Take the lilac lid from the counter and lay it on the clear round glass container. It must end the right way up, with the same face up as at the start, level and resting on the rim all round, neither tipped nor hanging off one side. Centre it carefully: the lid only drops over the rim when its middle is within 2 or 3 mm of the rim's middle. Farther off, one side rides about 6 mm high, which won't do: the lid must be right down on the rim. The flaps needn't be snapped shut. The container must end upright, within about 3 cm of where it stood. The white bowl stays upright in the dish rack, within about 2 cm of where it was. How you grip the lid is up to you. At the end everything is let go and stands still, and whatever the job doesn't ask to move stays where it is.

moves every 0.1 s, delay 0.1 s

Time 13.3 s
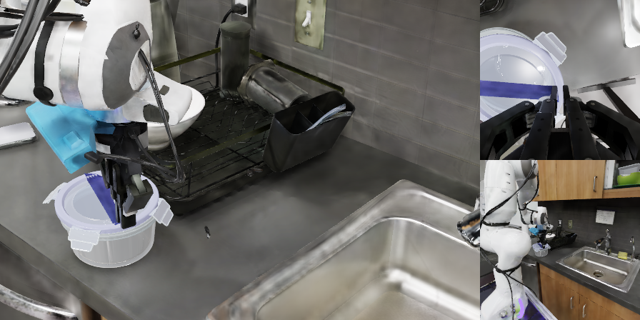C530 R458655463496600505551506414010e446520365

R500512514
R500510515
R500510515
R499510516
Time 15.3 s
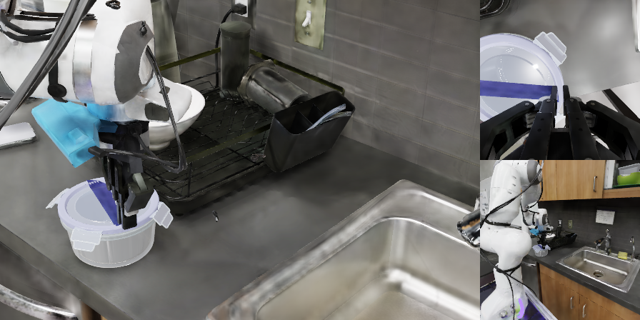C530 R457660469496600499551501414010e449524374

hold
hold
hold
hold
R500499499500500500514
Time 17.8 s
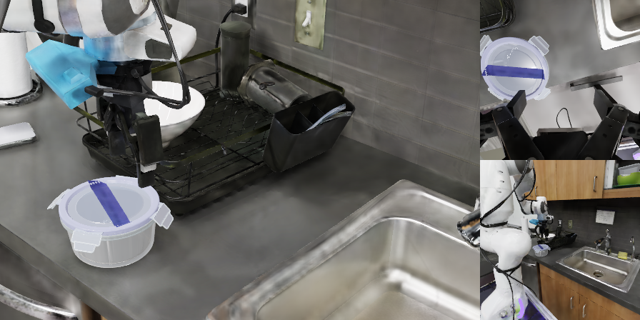C530 R461637462500600500551500414089e442517357

R500501503
R500501503
R500501504
R500501503
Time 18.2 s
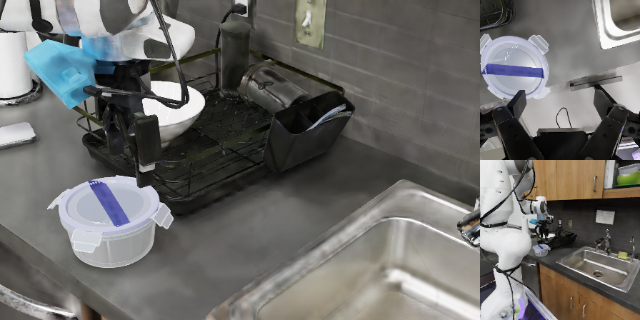C530 R461636462500600500551500414089e442517357

R500502503
R500502502
R500502502
R500502501
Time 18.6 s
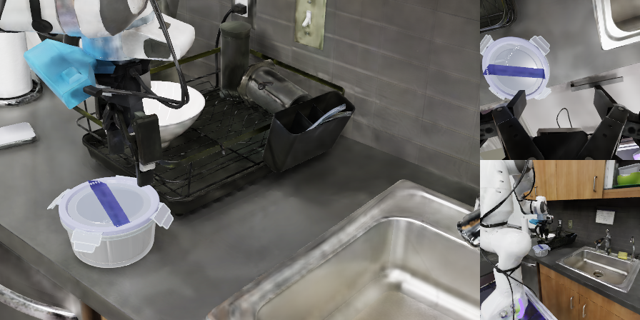C530 R461636462500600501551500414089e442517357

R500502501
R500502501
hold
hold
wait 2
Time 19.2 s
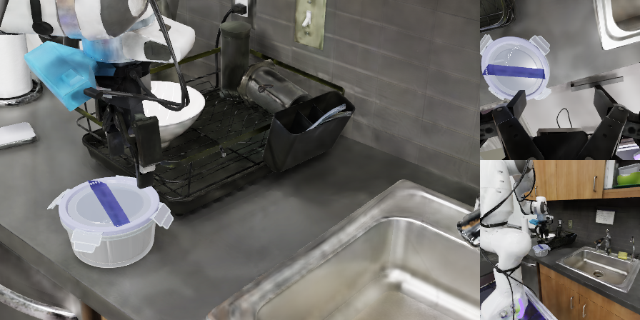C530 R461637462500600500551500414089e442517357

hold
hold
hold
hold
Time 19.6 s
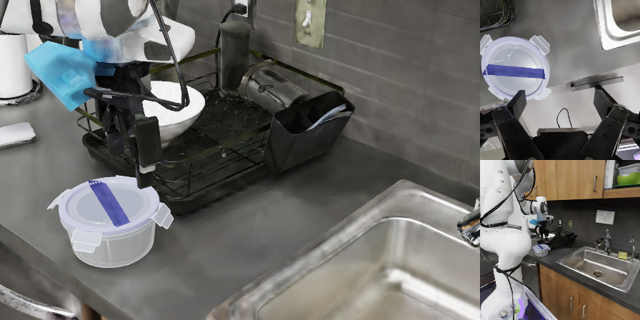C530 R461637462500600500551500414089e442517357

done
